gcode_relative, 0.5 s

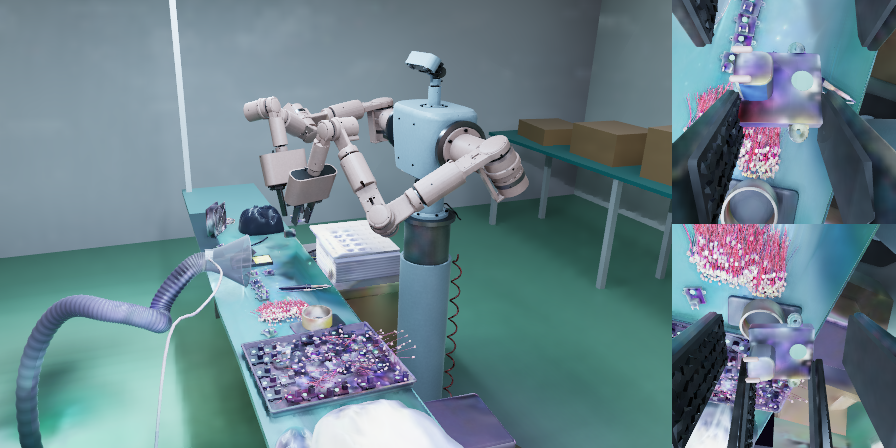R 474 -1 302, -8 30 -95, -96 -28 0, 54. L 463 44 286, 12 -40 -91, -96 -29 1, 34. Camera 938 1679 891, -32 -88 -34, -94 34 0

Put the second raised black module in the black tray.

T1 G91 G1 X1.8 Y-8.5 Z5.7 A-0.1 B-0.1 C0.0 S55.8
T2 G91 G1 X2.5 Y3.3 Z-3.2 A0.1 B0.1 C0.0 S0.0
